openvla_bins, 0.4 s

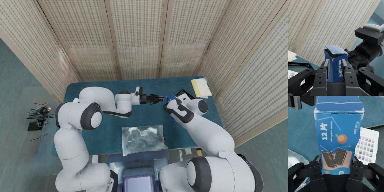R 226 93 1101, -26 12 96, 86 -42 29, 48. L 125 21 1086, 100 -1 -6, -5 43 -90, 24. Camera 1192, 0 -55 -84

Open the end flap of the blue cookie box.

128 128 128 128 128 128 142 133 127 130 128 128 128 71
